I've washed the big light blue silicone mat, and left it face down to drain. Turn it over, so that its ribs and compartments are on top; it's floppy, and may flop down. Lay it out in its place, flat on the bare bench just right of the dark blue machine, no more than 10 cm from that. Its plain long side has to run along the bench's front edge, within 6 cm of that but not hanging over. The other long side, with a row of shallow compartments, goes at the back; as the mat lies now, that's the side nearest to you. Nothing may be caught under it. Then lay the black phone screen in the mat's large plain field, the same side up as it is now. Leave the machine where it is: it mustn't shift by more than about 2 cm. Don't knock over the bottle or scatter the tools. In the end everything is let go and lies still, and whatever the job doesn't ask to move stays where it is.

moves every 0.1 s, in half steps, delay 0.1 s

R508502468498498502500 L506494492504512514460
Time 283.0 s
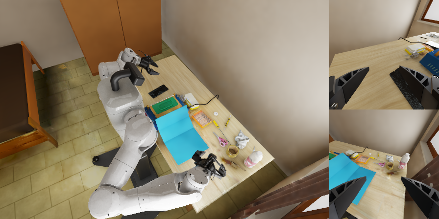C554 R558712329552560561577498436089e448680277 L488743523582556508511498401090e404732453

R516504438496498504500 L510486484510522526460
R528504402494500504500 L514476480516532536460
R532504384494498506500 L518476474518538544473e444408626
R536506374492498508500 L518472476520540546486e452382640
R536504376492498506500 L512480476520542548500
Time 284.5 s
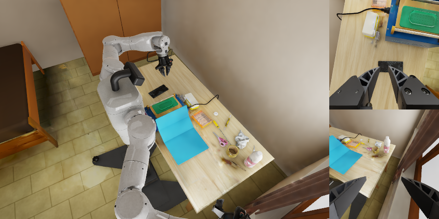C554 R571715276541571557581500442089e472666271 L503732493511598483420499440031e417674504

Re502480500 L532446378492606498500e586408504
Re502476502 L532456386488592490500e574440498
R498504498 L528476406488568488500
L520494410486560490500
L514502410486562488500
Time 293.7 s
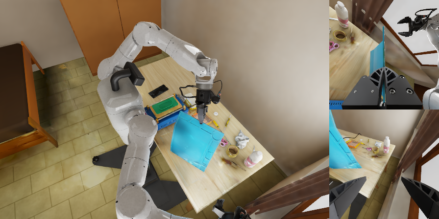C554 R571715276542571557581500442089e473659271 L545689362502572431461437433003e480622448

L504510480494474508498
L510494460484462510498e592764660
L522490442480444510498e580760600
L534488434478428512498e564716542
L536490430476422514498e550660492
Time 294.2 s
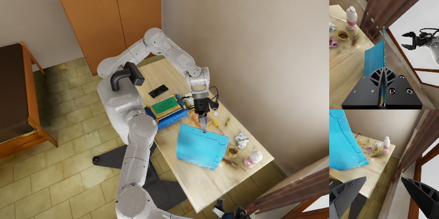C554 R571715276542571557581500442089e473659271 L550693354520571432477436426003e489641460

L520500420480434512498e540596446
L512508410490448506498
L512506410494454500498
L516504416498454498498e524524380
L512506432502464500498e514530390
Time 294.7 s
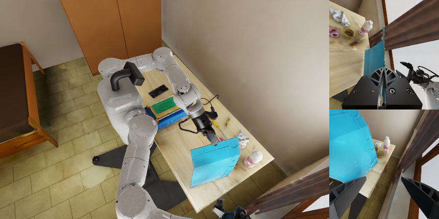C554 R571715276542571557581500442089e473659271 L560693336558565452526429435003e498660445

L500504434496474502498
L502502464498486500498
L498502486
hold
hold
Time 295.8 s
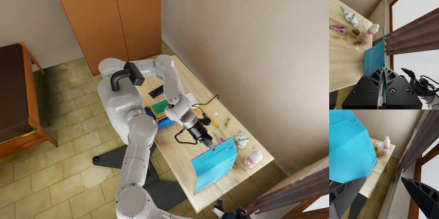C554 R571715276542571557581500442089e473659271 L555697336564564458533427440003e499665442

L458526578500500504498
L458532578506500504498
L458538578508500506498
L460548574510500506498
L462556572510500506498e474528558
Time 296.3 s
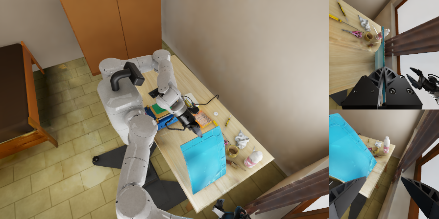C554 R571715276542571557581500442089e473659271 L544704358562568460535431437003e494671462

L462562568508500506498e472534554
L464564564508500506498
L466566558508500506498
L470566556508500506498
L470570552508500506498
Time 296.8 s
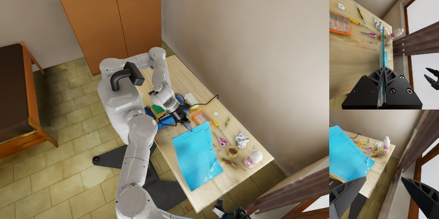C554 R571715276542571557581500442089e473659271 L536719372559573465538437432003e487676473

L472572550508500506498
L472576546508500506498
L474576544508500506498e468536526
L476580534508500506498e474540516
L480584528508498508498
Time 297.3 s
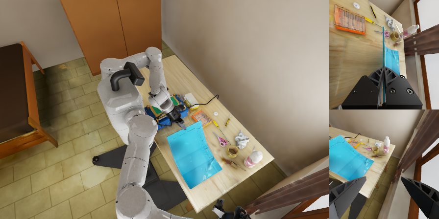C554 R571715276542571557581500442089e473659271 L529739385556578472540445427003e480682481

L480580526508500508498
L480576526508500506498
L484568520510500506498
L490560510508500506498
L494536504504500504498e496524494
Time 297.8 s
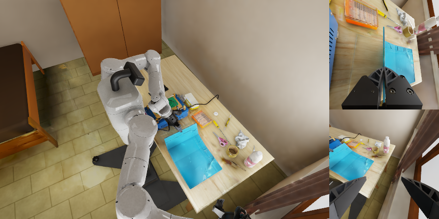C554 R571715276542571557581500442089e473659271 L526755390553582477543451424003e477687482

L494514502e494518498
L494506500
L496504500
L496504500
L496504500
L496504500
L496502500
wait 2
L498510502
L498520504
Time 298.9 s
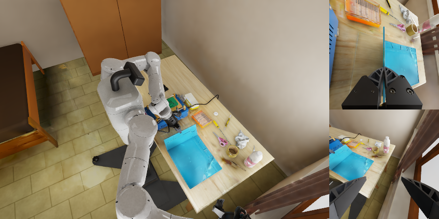C554 R571715276542571557581500442089e473659271 L526758390552583478543453423003e477690481

L490528516522500512514
L482532530542500524507
L490528518540502520500
L498528514534502516500
L496536512530502514500
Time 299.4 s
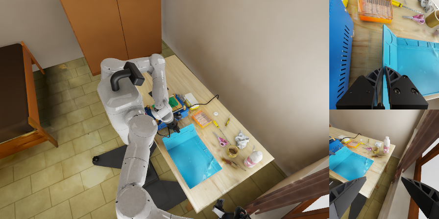C554 R571715276542571557581500442089e473659271 L521766397536593504549484414014e486687471

L498540510526502512500e540474440
L500532502516502508529e532466452
L504516498510502502528
L506504500504500498517
L506500500
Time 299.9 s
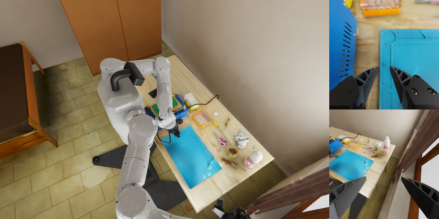C554 R571715276542571557581500442089e473659271 L520773399529594517549500413042e493683461

L506500500e504490496
L504500500e504490496
L506496500
L504496498
L504498498
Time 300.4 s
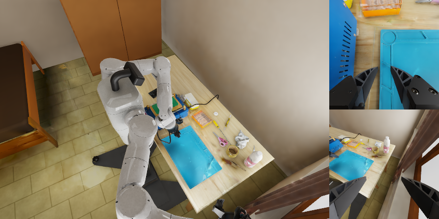C554 R571715276542571557581500442089e473659271 L520773399530594517549500413043e493681461

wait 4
L500470498
L502442496
L508410498
L510392502496502498500e500416518
L518374514490502496500e484406544
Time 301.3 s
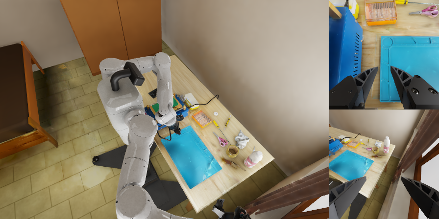C554 R571715276542571557581500442089e473659271 L520757398529595515549499413043e491673465

L526364530488500492500
L504392570490496494540
L480422602494496498540
L462462624498496504532
L456486628500494504514
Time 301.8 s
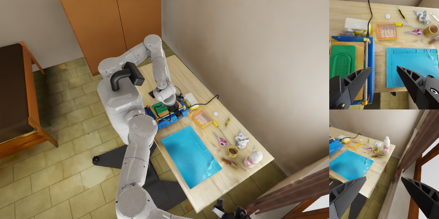C554 R571715276542571557581500442089e473659271 L519735413531595509549492413081e479659482

L448500630502494506505
L446500632502494506500
L446500632502492506500
L448500632502492506500
L446506630502492506500
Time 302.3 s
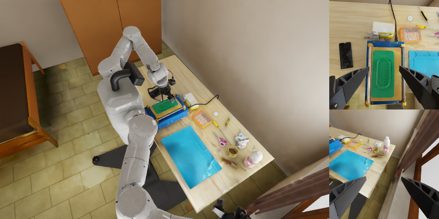C554 R571715276542571557581500442089e473659271 L504734449524596511552497414089e442660502

L444512630504490504500
L442526624504490500500
L440540620504488498500
L434560610504486496500
L432572602504486494500
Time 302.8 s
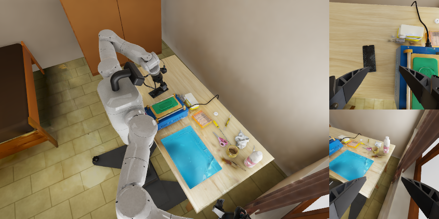C554 R571715276542571557581500442089e473659271 L493740478525595517556500417089e408666503

L438566580502488498500
L448554562502488498500
L470530532502494500500
L482514508
L496504500
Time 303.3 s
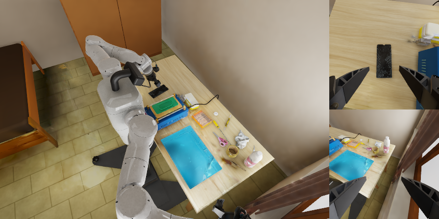C554 R571715276542571557581500442089e473659271 L483751494527594522562500422089e390669495

L496502500
L496502500
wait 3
L508528506
L516556514
L518580514
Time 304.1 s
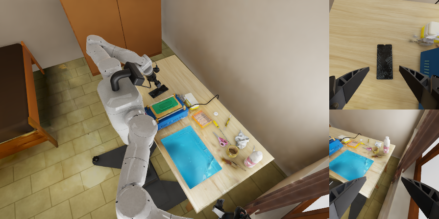C554 R571715276542571557581500442089e473659271 L484755495527594522562500422089e392669496

L520592516
L512586508
L504572502
L500544498
L498522496
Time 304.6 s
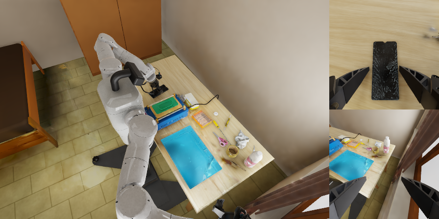C554 R571715276542571557581500442089e473659271 L487775498526594522562501422089e404670502

L502512498
L502512498
L500508498498500500467
L496506498498500502467
L500500500500500500480
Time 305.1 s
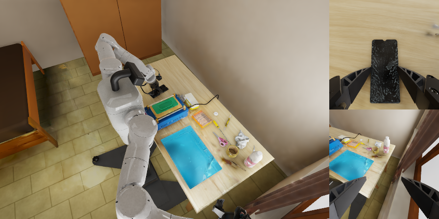C554 R571715276542571557581500442089e473659271 L487776498527594522562501422074e405671502

L500500500500500500485
L500510500500500500485
L502510500500500500485
L496520498
L492518496
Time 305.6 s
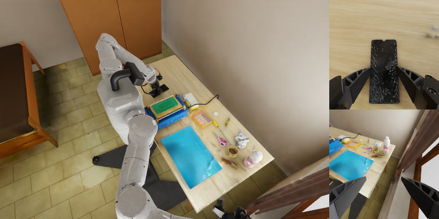C554 R571715276542571557581500442089e473659271 L488776499528593523562501422072e406671502

L492530496
L492526496e512504504
L494536496e518506506
L492532494e516506504
L492532494e516506504
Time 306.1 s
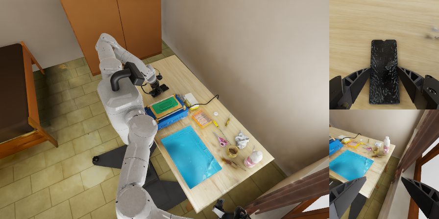C554 R571715276542571557581500442089e473659271 L489776499529593523563500422073e406671502

L488526492498502506490
L480530490496500506490e510504502
L482532490496500506490e510504502
L482530490496502508490e510504504
L484534488496502506490e516504504
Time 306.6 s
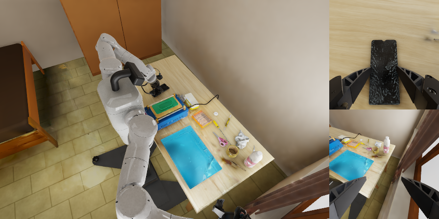C554 R571715276542571557581500442089e473659271 L489776500529593524563500422072e406671502

L484530488496502506490e512504504
L490530492496502506490e514504504
L490532490496502506490e516504504
L492532490496502504490e518504506
L486530488496502506490e514504504
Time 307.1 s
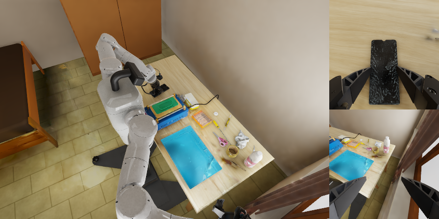C554 R571715276542571557581500442089e473659271 L489776500529593524563501422072e406671502

L492534488496502504490e520506506
L488532488496502506490e516504504
L490530490496502506490e516504504
L488530490496502506490e514504504
L492532492496502504490e518504506
